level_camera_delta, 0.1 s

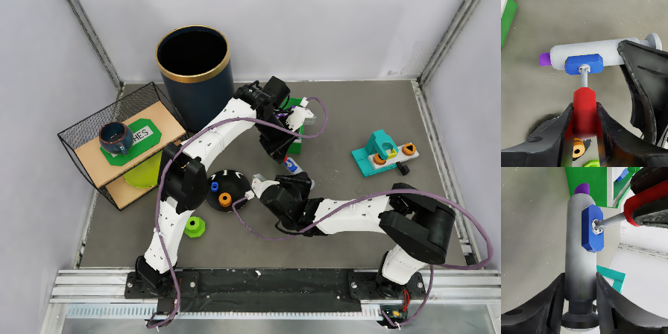R 119 870 440, 2 45 89, 19 -88 43, 32. L 62 823 489, 52 85 -7, 34 -29 -89, 22. Camera 965, -3 87 48, 100 3 0

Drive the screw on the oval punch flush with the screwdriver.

R498497501501500502468 L499499500535557496478
